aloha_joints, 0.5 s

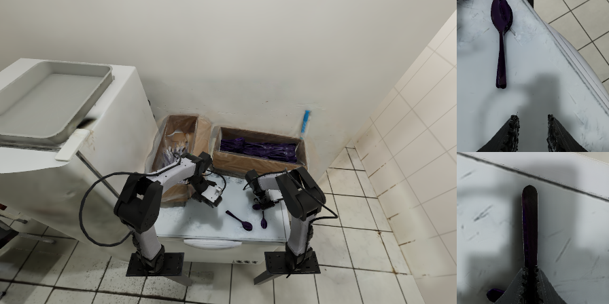R joints 24 111 51 -36 22 101, 268 -221 23, 6 -38 -92, -97 -23 3, 7. L joints -28 102 71 -64 33 101, 216 52 150, -34 -43 -84, -78 62 0, 23. Camera -116 12 940, 62 -3 -79, -1 -100 3
[-0.491, 1.788, 1.235, -1.119, 0.570, 1.768, 0.25, 0.415, 1.929, 0.896, -0.635, 0.378, 1.764, 0.07]

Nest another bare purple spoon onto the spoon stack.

[-0.491, 1.761, 1.329, -1.237, 0.571, 1.767, 0.25, 0.467, 1.741, 0.919, -0.774, 0.406, 1.567, 0.00]
